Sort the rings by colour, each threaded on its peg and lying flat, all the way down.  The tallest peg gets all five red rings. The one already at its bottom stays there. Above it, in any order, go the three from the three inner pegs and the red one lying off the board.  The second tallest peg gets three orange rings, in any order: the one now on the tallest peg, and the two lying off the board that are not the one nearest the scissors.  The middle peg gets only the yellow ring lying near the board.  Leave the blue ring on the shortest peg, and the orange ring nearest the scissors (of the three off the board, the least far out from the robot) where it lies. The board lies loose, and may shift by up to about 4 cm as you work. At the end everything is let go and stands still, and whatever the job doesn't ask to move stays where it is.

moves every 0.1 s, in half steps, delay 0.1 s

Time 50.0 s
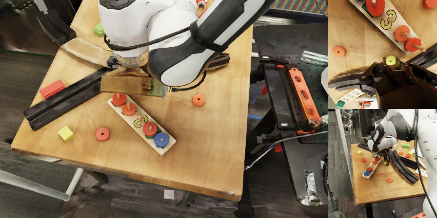C563 R480654350501599510401500510037e572516340

R503420490510486498490
R508390482521470494490
R513378469533458491490
R515378457539452489490
R518406437541450490490
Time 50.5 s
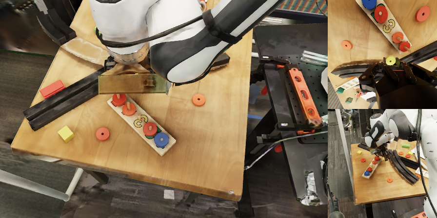C563 R479641347500598518400501495037e577512338

R516434427542448492490
R513464415544448491490
R511480409545450493490
R507488405545450493490
R499492401545450495490
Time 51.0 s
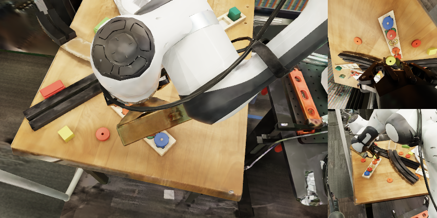C563 R482631328495592538408511462037e584509330

R494514421545452495490
R489534440546452497490
R484552476540460497490
R483560505533466497490
R481552527523478499490
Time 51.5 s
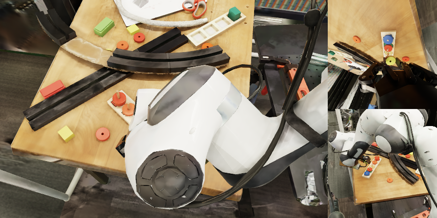C563 R485637313484582555424525440037e584514319

R478542537516486502490
R477522529510492503490
R480506521506494504490
R481496512504496505490
R483492507504496505490
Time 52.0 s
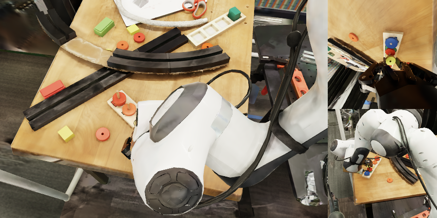C563 R484644317483579559428531438037e581518316

R483492507504496505490
R485492506504496505490
R487494505504496505490
R490496502
R496498500
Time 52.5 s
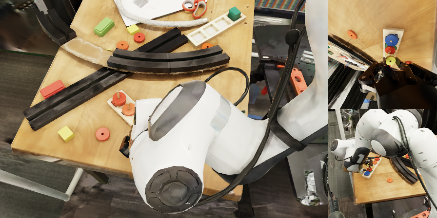C563 R482644318481578560429531437037e581518316

hold
hold
hold
hold
hold
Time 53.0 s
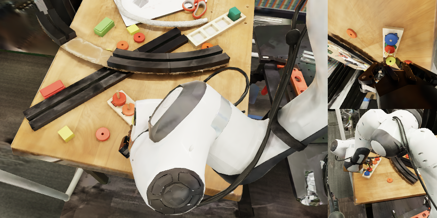C563 R482643318480578560429531436037e581518316

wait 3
R500502500
R503504501
R503504501
R502504499
hold
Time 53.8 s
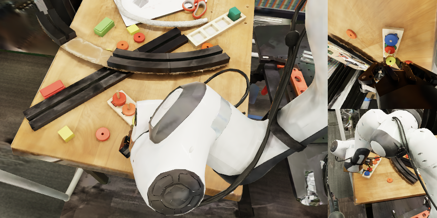C563 R482644318480577560429531437037e581518316

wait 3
R499500507
R496500512
R495500519499502498490
R496500523
R496502523499504498490
R496502523
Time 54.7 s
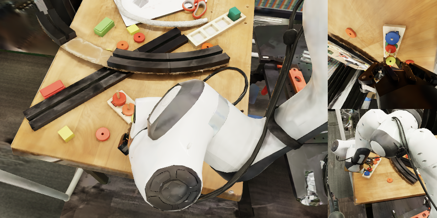C563 R481644320480577561428531438037e580519316

R497504520
R499504518
R501508513
R502510510
R504514505
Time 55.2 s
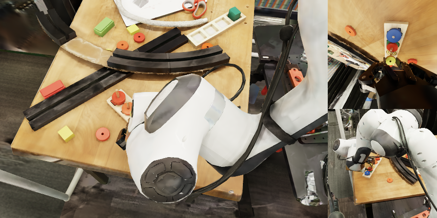C563 R481644322481577561427530439037e580519316

R504516500
R504516500
R504514500
R504514500
R504514500
R504514500
R504514500
R504514500
R504514500
R504496499
R504480499
R505480481499498496490
R507480465499494496490
R507492469499494496490
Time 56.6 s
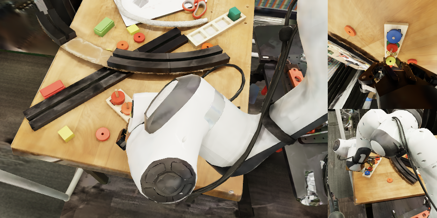C563 R480644322480577561427530438037e580519316

R506504483500496496490
R504504494
hold
hold
R499492498
